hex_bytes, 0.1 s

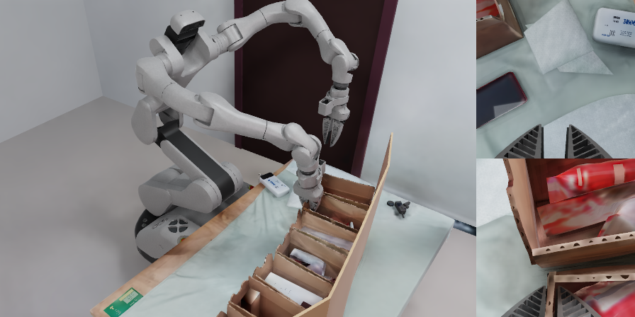R 271 1024 1145, 16 97 21, 81 -1 -58, 7. L 380 896 1430, -6 100 -7, -66 2 75, 20. Base. Camera 1144, 0 57 82, 100 0 0

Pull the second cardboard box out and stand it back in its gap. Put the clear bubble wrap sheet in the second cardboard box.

8037F380C800800800FFF7FF7F07F080A7F980AD2D800800800
